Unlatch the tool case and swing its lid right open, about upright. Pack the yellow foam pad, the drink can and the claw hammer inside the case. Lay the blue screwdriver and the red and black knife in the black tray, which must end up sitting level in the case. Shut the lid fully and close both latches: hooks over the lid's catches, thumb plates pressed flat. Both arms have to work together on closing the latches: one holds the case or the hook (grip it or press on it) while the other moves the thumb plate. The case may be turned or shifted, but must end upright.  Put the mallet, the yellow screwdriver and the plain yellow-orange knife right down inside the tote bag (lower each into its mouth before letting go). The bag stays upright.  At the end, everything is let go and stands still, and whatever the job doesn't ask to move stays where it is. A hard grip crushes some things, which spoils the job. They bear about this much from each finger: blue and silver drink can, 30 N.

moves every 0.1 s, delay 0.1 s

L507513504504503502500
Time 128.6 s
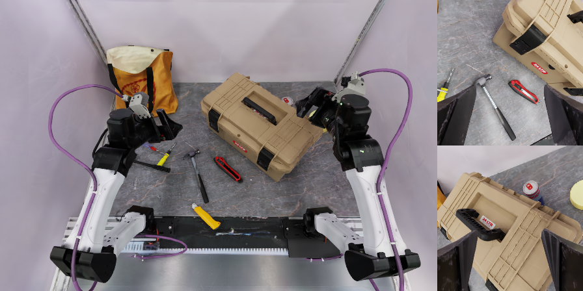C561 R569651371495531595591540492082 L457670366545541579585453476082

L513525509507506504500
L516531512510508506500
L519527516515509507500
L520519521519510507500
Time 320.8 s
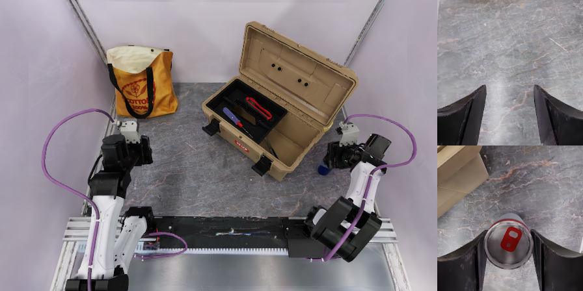C561 R604712355486570570598501518052 L428688354502555583600499498056

R502462500499500499504
R501439499499500497500
R499427497498500495500
R492427491495500496500
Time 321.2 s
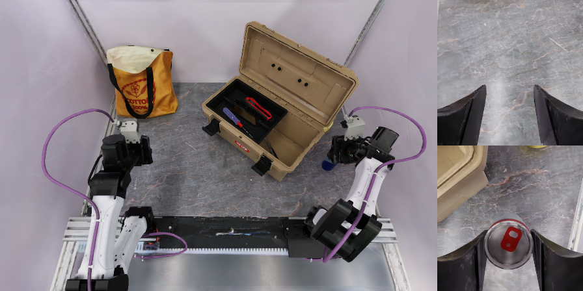C561 R605700356488569572598498518052 L428688354502555583600499498056

R486431485493500498500
R482435485492501500500
R479439487492502502500
R473445497492502503500
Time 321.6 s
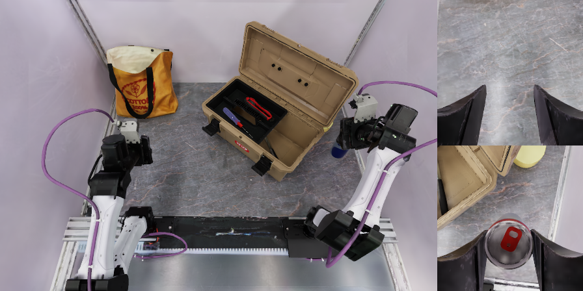C561 R602674357492569572598492519052 L428688354502555583600499498056

R468449506493502504500
R466465513493503504500
R468478517494505504500
R471488519495507504500
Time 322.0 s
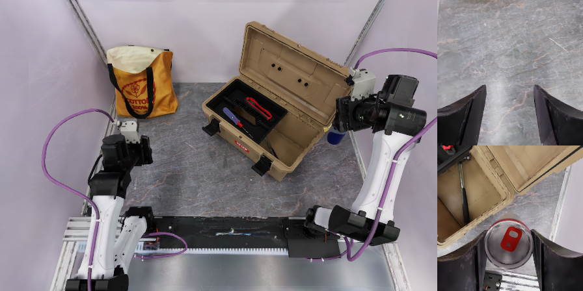C561 R591657361487570570597494524052 L428688354502555583600499498056

R484493513496508503500
R484494517499507502500
R482495521501507502500
R474495527502505502500
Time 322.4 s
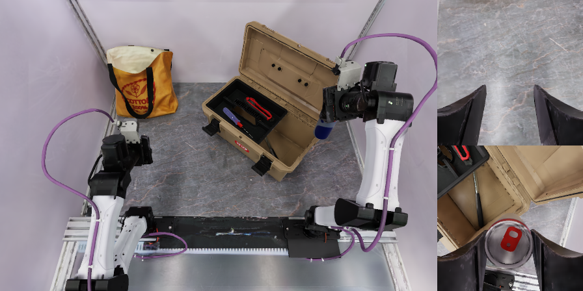C561 R582656367487574566598498521052 L428688354502555583600499498056

R479493526504504501500
R483493529506506501500
R486493528507506501500
R483493529507505501500
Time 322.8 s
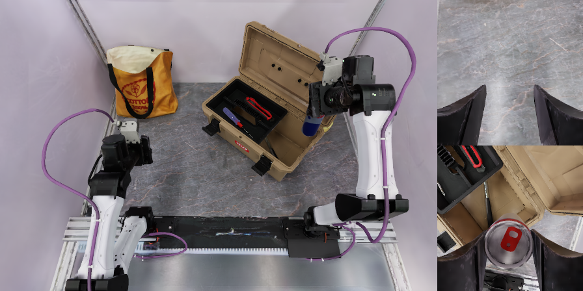C561 R573658372485574565598501521052 L428688354502555583600499498056

R484494528507504502500
R491493524507504501500
R496494519507504500500
R498496516507504500500
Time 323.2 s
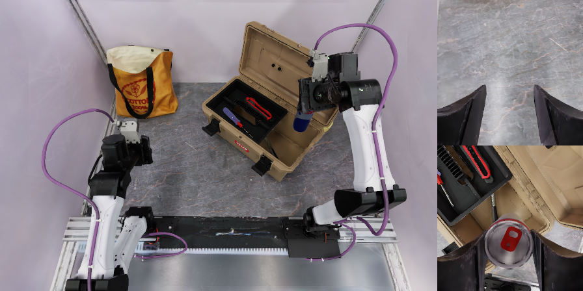C561 R568659377484574566598502521052 L428688354502555583600499498056

R498500514506503500500
R498504513505503499500
R499504511504502499500
R499501511505502499500
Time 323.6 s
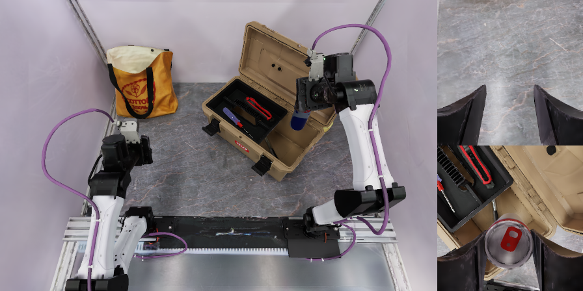C561 R567661379485573567598502520052 L428688354502555583600499498056

R499500511505502499500
R500500510505502499500
R501498508505502499500
R502496507505502499500
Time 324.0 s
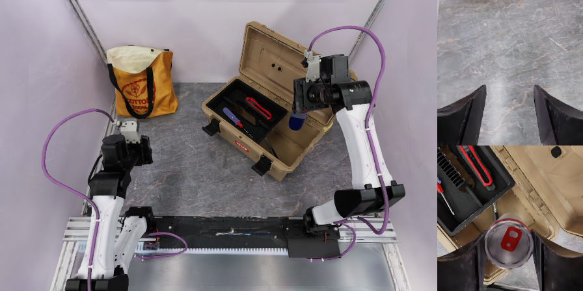C561 R566663381485573567598502520052 L428688354502555583600499498056

R503494506505502499500
R502493505505502499500
R502494505505501499500
R502494504504501500500
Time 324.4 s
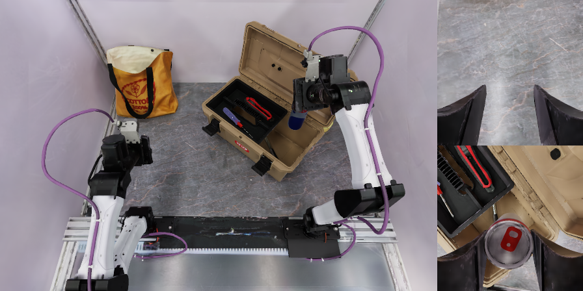C561 R566663381486572568598502519052 L428688354502555583600499498056

R502495502503501500500
R502495501
R502497500
R501498499
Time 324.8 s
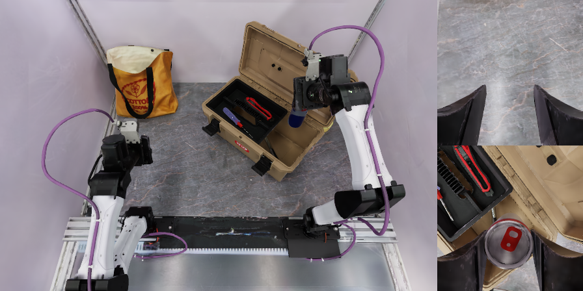C561 R566662382486570570598501518052 L428688354502555583600499498056

hold
hold
hold
R501515500
R501530500
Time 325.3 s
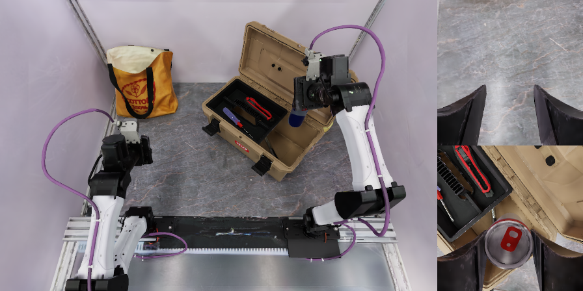C561 R566661382486570570598501518052 L428688354502555583600499498056

R500543500
R499544503
R499539508504499500500
R499537510505500501500
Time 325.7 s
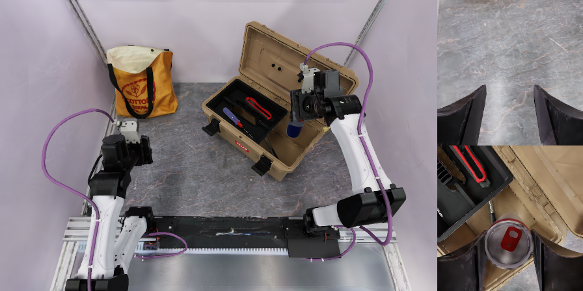C561 R567678380487573567598501518052 L428688354502555583600499498056

R499537511505500501500
R499537511505499501500
R499536511505499501500
R498533510505499501500
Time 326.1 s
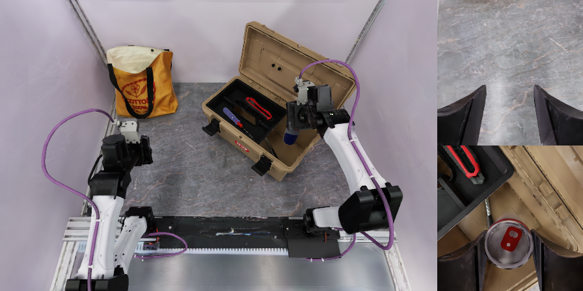C561 R566692380487574567598501518052 L428688354502555583600499498056

R498523510506499501500
R498517510506499501500
R499513509506499500500
R499513507504499500500
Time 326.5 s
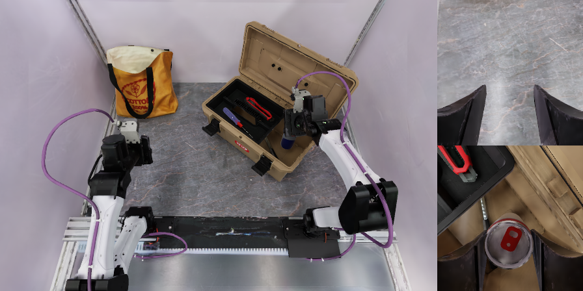C561 R566700381487572568598501518052 L428688354502555583600499498056

R499512505503499500500
R499508505
R499508504
R500509503
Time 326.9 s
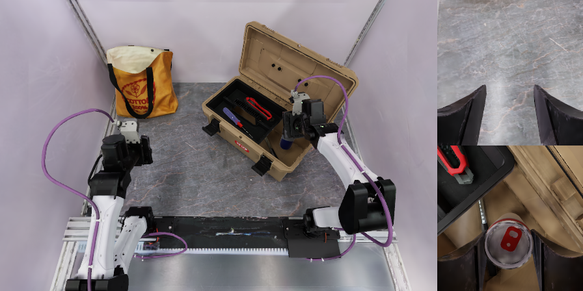C561 R566703382487571569598501518052 L428688354502555583600499498056

R500511502
R500512501
R499513502
R499511502
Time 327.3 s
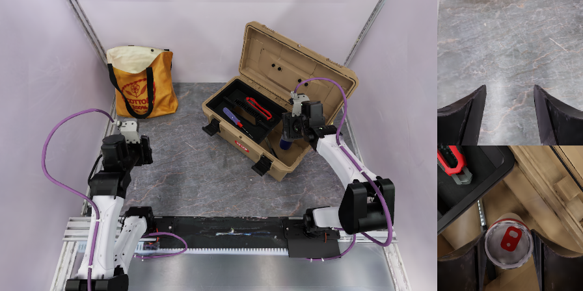C561 R566706382487570570598501518052 L428688354502555583600499498056

R500509502
R500507502
R500507501
R500507500
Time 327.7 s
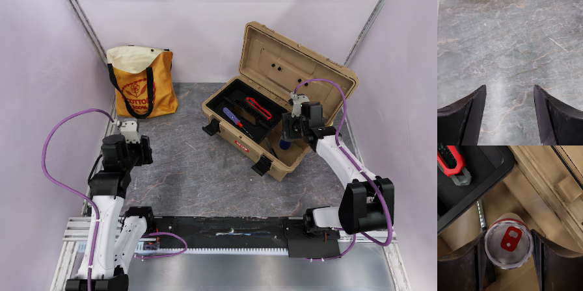C561 R566706383486569571598501518052 L428688354502555583600499498056

R500508500
R500508500
R500506500
R499504499
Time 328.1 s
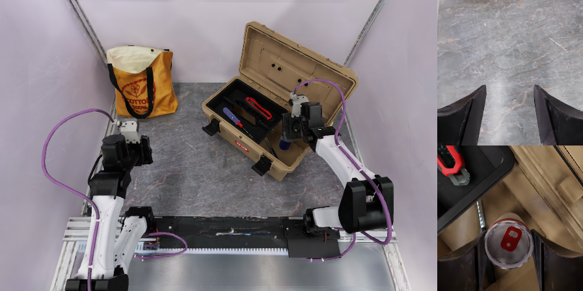C561 R566708383487570570598501518052 L428688354502555583600499498056

R500501500
hold
hold
hold
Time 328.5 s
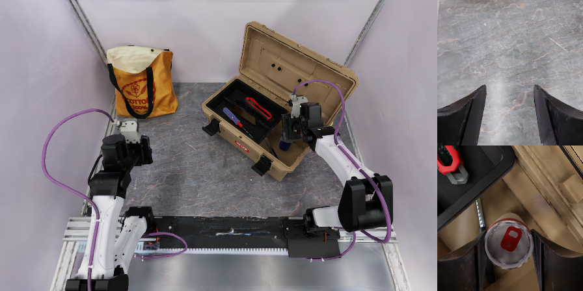C561 R566708382487570570598501518052 L428688354502555583600499498056

R499499500500499500514
R499499500500500500514
R499499500500500500512
hold
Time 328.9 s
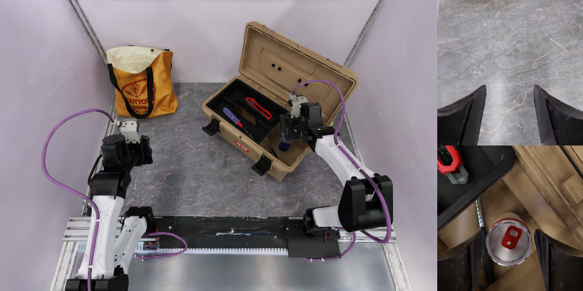C561 R566708382487570570598501518064 L428688354502555583600499498056

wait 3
R500481497
R500463494
R504449490502501500500
R508439486505502499500
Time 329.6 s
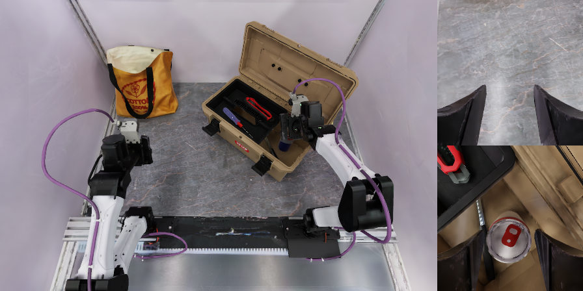C561 R566705382487571569598501518065 L428688354502555583600499498056

R519449476506504497500
R528462470506506496500
R537473468506508494500
R530484475503507495500
